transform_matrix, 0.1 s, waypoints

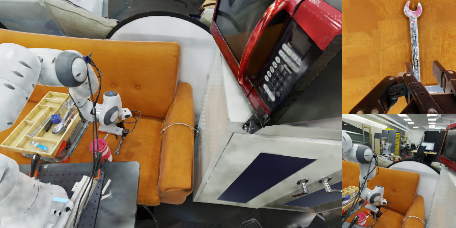R 453 -110 92, -20 6 -98, 26 97 1, 34. Camera -125 -418 1092, 61 -2 -80, -3 -100 0
matrix: -0.946 0.257 -0.196 0.453 0.250 0.966 0.057 -0.110 0.204 0.005 -0.979 0.092; gripper: 0.034

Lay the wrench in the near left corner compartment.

matrix: -0.960 0.218 -0.175 0.458 0.215 0.976 0.036 -0.115 0.178 -0.003 -0.984 0.091
